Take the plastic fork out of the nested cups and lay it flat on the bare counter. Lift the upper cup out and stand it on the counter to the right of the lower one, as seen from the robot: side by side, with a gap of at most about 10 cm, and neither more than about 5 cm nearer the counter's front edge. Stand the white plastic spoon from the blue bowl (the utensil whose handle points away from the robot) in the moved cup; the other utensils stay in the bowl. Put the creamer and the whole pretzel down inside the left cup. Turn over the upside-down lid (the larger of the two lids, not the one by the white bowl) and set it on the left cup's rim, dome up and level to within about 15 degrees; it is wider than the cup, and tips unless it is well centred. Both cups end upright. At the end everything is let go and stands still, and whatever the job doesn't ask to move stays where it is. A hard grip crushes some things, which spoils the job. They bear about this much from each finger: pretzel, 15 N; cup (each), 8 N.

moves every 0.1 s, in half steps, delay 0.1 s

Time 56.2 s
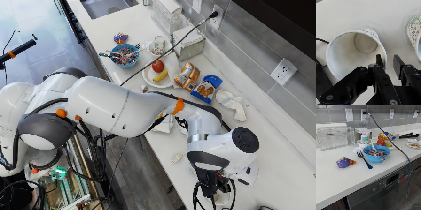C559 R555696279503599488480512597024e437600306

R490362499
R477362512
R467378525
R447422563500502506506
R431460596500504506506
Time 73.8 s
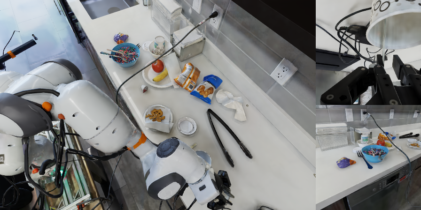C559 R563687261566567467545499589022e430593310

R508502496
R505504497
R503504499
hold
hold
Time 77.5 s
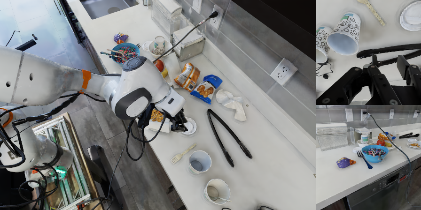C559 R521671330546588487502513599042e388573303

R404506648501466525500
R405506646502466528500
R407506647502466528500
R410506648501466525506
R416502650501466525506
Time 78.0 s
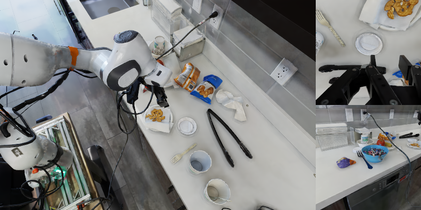C559 R502674359533594495480512597043e385572305

R420504651501466525505
R424508652500466527500
R433530651498466527500
R437552650498466527500
R451592631498466527500
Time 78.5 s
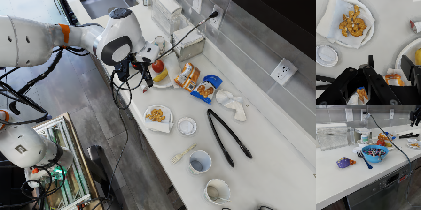C559 R484676385518598499459508591048e387573312

R462624616498468527500
R479636588499472525500
R492636573500474521500
R507608559502480513500
R514582550504486508500
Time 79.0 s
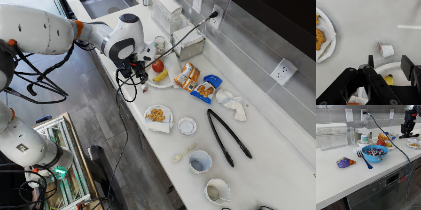C559 R474698399502600497443503582048e395577326

R519548539507492504500
R520522531508494502500
R520508525508496500500
R519504520509498499500
R517504518507498498500
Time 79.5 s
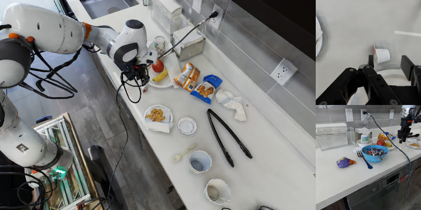C559 R474703402499600497440502580048e399580332

R516506515507498498500
R515506513506500500500
R512508510
R508506507
R505504504
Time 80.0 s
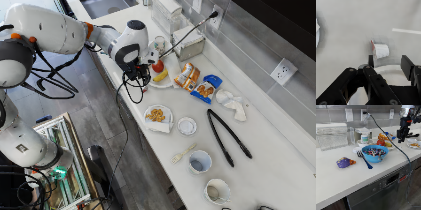C559 R476704404500600500440500580048e400580332

hold
hold
hold
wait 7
R499516497500488500500
R499532496500478500500
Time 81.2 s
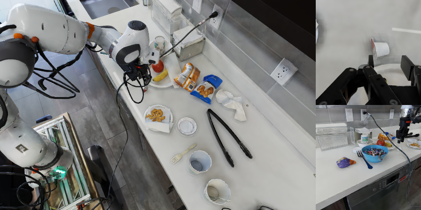C559 R477704404500600500439500579048e401581333

R499534496500478500500
R501542496500484500500
R501542498500488500500
R500540500500490500500
R498536499501492498500
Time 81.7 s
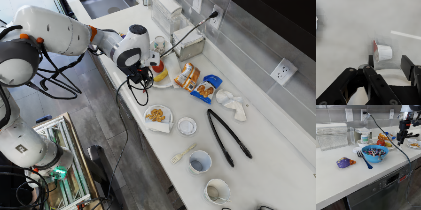C559 R477710404499600500431500573048e402582335

R498532499501494498500
R498530499
R498528499500494500500
R498526499
R500522500
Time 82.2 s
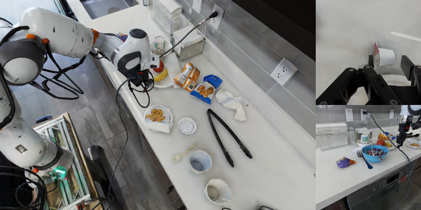C559 R477714404500600499429500571048e403583337

R500516500
R500512500
R500508500
R499506502
R498506499
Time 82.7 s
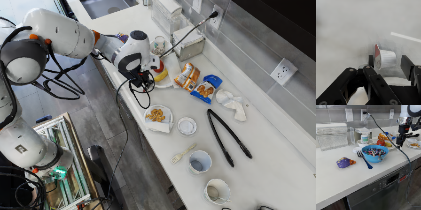C559 R477715404500600500429500570048e404584337

R498506499
R498504499
hold
hold
R500498500500500500462
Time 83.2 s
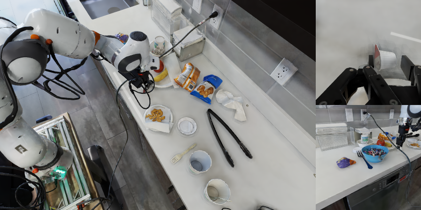C559 R477716404500600500429500570048e404584337

R500498500500500500462
R500498500500500500466
R500498500500500500475
R500498500500500500484
R500498500500500500484
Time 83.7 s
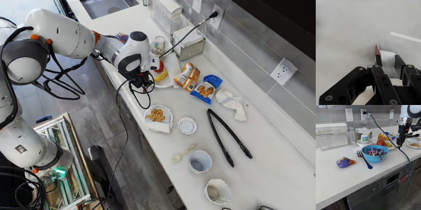C559 R477716404500600500429500570027e404584336

R500498500500500500484
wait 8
R502476494
R505452491
R511420478
R516398463
R534398423497504501490
R551406388496506501490
R569426356496508501490
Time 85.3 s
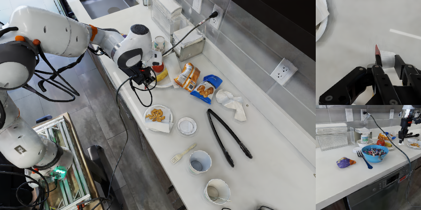C559 R483701398500600503430499571027e401580330

R575440339493508502490
R575450333493508502490
R572452334493508502490
R570452340495510503490
R572450342495510503490
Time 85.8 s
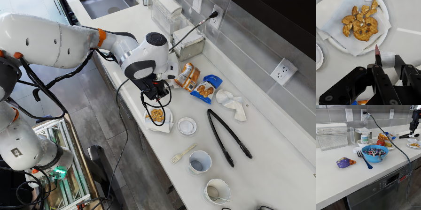C559 R499691368501600502435499576027e400577320

R577448346495510503490
R578446348495510503490
R582450349495510503490
R584452350495510503490
R588464351494510505490
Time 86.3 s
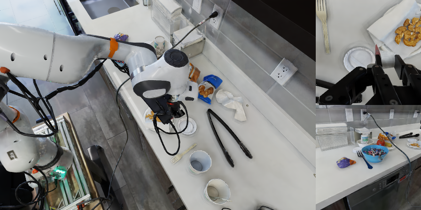C559 R514682339502600502441500581027e403577314

R592476352496510505490
R596494352496512505490
R598508350496512507490
R593518361496512507490
R589522373496512507490
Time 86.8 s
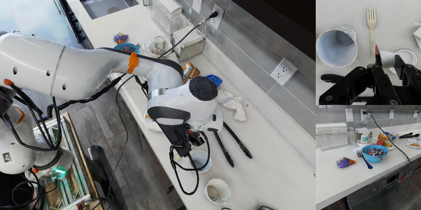C559 R530678309503600502447499585027e411581312

R573522405496508507490
R559518432496506507490
R538510466496502505490
R523504488496500505490
R513500500496500505490
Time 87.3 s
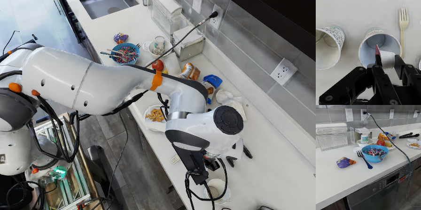C559 R539681296502600501451500587027e421586312

R506498502
R504500501
hold
R504502499
R503502499
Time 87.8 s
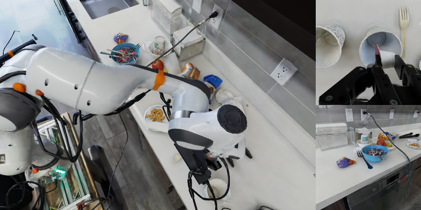C559 R539681296500600501450499587027e423587312

R503502499
hold
hold
hold
hold
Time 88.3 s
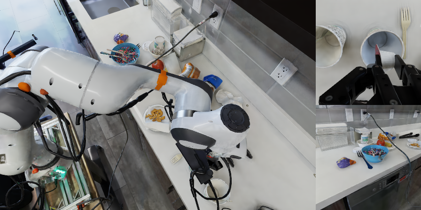C559 R540681296500600500450500587027e424589313

hold
R500528500
R502556501
R504578501
R506572500
R506566500
R506556500
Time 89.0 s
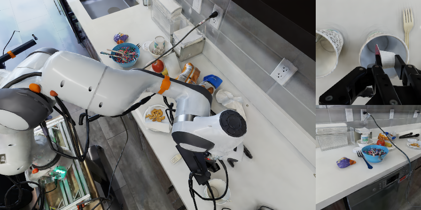C559 R540691296497600499452499588027e427591314

R506548502502498494490
R506542502502498494490
R506536502502496494490
R504532501502496494490
R504530501502496492490
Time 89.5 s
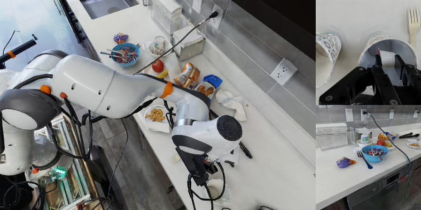C559 R540697296497600499452500588027e429593315

R504528501502496492490
R504528501504496495490
R504526501504496495490
R504520501504496495490
R504514499502496494490
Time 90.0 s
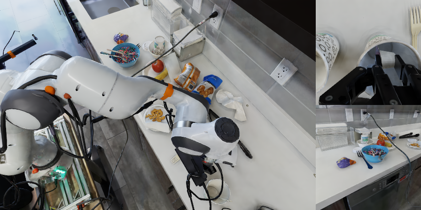C559 R540701296497600499453500588027e430594315

R504510499502494494490
R504508499502494494490
R504508499502496494490
R501506498502496494490
R499504497
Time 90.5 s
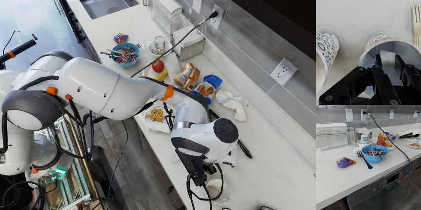C559 R541702296499600499452500588026e430594315

hold
R495494503
R495494503
R495494503
R497494501
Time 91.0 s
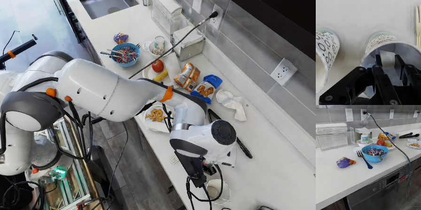C559 R541703296500600500451500587026e430594314

R498496499
hold
hold
R500502500499500502514
R500502500499500502507
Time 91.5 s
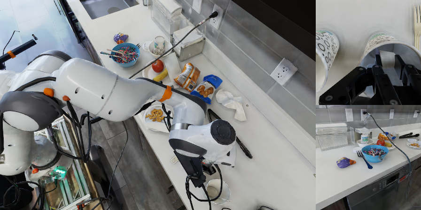C559 R540702296500600500451500587026e429593314

R500502500499500502507
hold
hold
hold
hold
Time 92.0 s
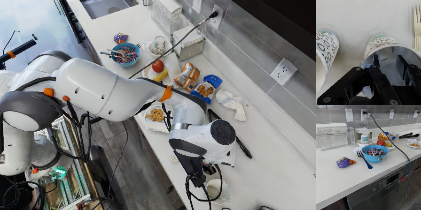C559 R540702296500600500451500587033e429593314

hold
hold
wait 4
R505500497
R505500497
R505500497
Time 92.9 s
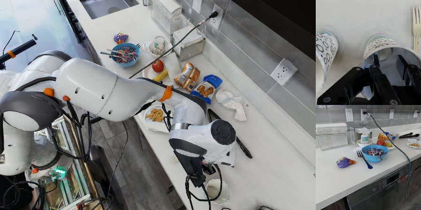C559 R540702296500600500451500587033e430593314

R503500497
hold
hold
hold
R498470499
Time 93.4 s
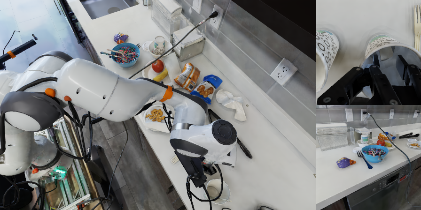C559 R540702296499600500451500587033e430593314

R498440499
R497400503
R494368505
R478380531501506503500
R465404554500510508500
